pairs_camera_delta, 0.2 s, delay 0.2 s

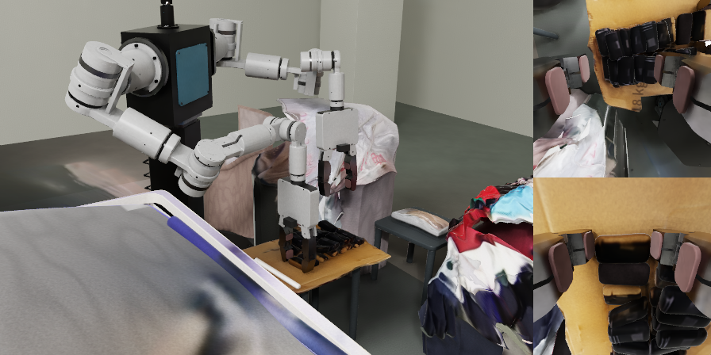R 101 282 1894, 1 94 34, -60 -27 75, 84. L 250 44 2012, 5 96 26, -86 17 -47, 102. Camera 940, 0 -94 -34

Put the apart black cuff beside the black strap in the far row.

R: position x=+0 y=-5 z=-2 rotation rx=+0.0 ry=+0.0 rz=-0.1 grip=+4 | L: position x=+1 y=-1 z=+2 rotation rx=+0.0 ry=-0.1 rz=-0.2 grip=-1
